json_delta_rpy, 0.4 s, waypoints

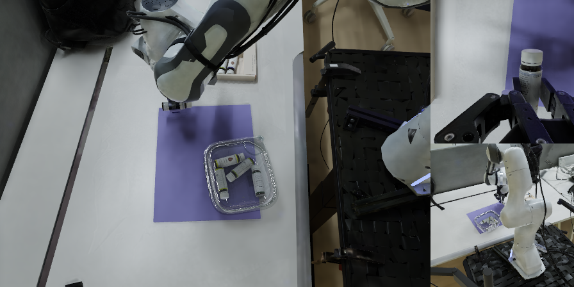R 579 -137 52, 2 0 -100, -19 98 0, 23. Camera 436 378 842, 3 -46 -89, -100 -7 0

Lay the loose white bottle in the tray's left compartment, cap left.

{"arm": {"position": {"x": 5.6, "y": -79.8, "z": 30.0}, "rotation": {"roll": -5.1, "pitch": -3.9, "yaw": -43.6}, "grip": 0.00}}
